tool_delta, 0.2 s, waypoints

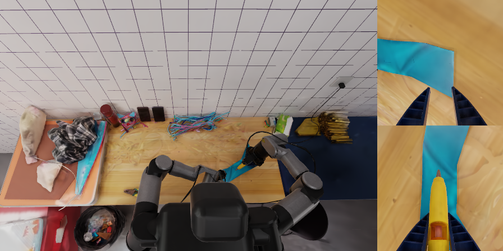R 375 1224 309, -26 95 -16, -53 0 85, 24. L 200 1268 224, 32 93 20, -78 37 -49, 30. Camera 1331, 1 91 42, 100 -1 0

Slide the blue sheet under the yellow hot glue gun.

R499500504500500500476 L498501497500500500501
